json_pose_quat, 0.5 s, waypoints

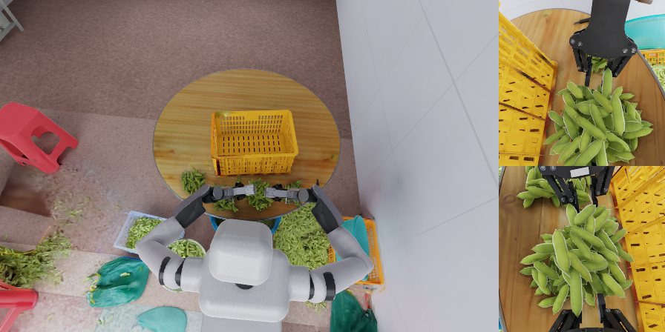R 462 -92 96, 35 57 -74, 91 -2 41, 18. L 457 38 99, 46 -52 -72, -88 -21 -42, 18. Camera -107 -1 1309, 51 2 -86, 9 -100 2
{"right": {"position": [0.462, -0.092, 0.096], "rotation": [0.063, -0.622, -0.696, -0.352], "gripper": 0.018}, "left": {"position": [0.457, 0.038, 0.099], "rotation": [0.037, 0.682, -0.628, 0.372], "gripper": 0.018}}

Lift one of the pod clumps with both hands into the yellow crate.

{"right": {"position": [0.457, -0.086, 0.133], "rotation": [0.067, -0.617, -0.695, -0.364]}, "left": {"position": [0.453, 0.025, 0.135], "rotation": [0.044, 0.670, -0.635, 0.382]}}
